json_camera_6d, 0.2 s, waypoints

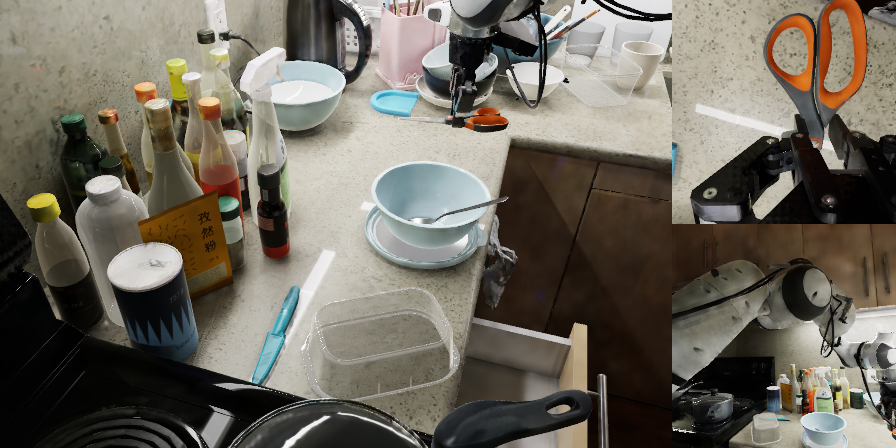R 229 -202 1086, -2 78 63, -3 63 -78, 25. Camera 593, 0 -79 -61
{"arm": {"position": [0.229, -0.202, 1.086], "rotation": [0.999, 0.034, -0.010, -0.029, 0.628, -0.777], "gripper": 0.025}}

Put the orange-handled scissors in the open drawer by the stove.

{"arm": {"position": [0.243, -0.207, 1.021], "rotation": [0.985, 0.107, -0.136, -0.173, 0.601, -0.780], "gripper": 0.000}}
